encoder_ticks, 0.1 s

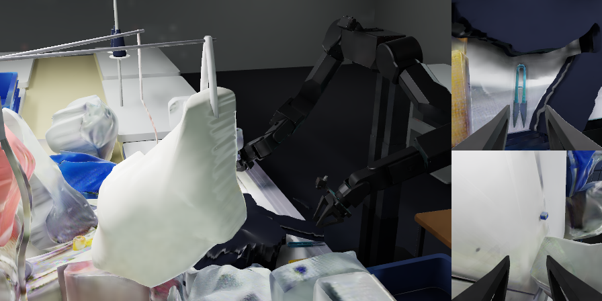R joints -24 16 55 -75 29 -4 72, 492 -161 45, 73 -44 -53, 44 -30 85, 43. L joints -11 -57 -15 91 54 0 -22, 371 432 74, 70 -13 -70, -18 -98 0, 41. Camera 1052 1840 859, -25 -91 -34, -96 27 0
1772,2232,2670,1194,2380,2008,2863,43,1920,1398,1880,3083,2661,2044,1801,41

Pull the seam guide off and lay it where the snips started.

1798,2224,2655,1162,2408,2021,2875,50,1920,1398,1880,3083,2661,2044,1801,42
